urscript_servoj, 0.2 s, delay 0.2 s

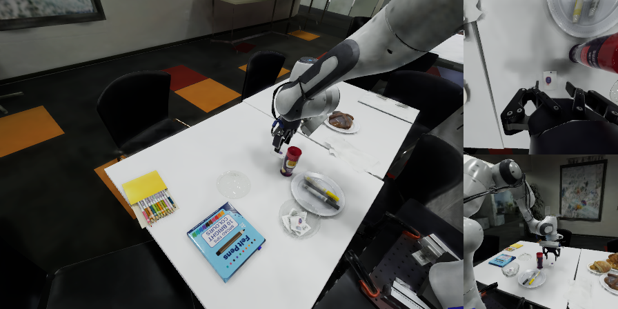R joints 13 40 -16 -111 20 149 -28, 606 -36 44, -1 0 -100, -19 98 0, 72. Camera 248 528 607, 54 -46 -71, -58 -81 8
servoj([0.2274, 0.6945, -0.2764, -1.9430, 0.3516, 2.5975, -0.4966])
rq_move(47)

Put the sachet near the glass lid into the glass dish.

servoj([0.2132, 0.7339, -0.2606, -1.9138, 0.3526, 2.6107, -0.5657])
rq_move(70)
